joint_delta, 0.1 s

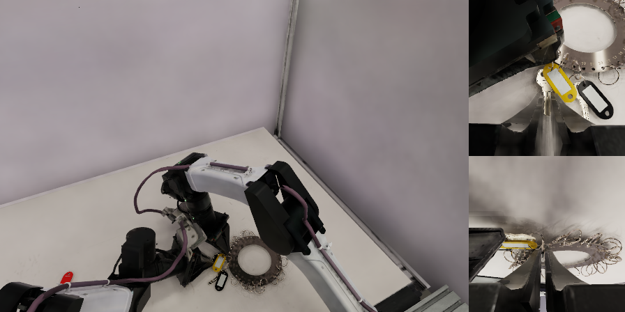R joints 24 139 116 -80 2 -10, 353 -160 30, -17 -11 -98, 55 -83 0, 6. L joints -40 129 67 40 42 14, 342 -113 27, 9 -94 -33, -99 -10 2, 6. Camera -33 0 714, 67 -33 -66, -44 -90 0

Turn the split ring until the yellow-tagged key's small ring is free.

R500500500500499500494 L503497493501503501494
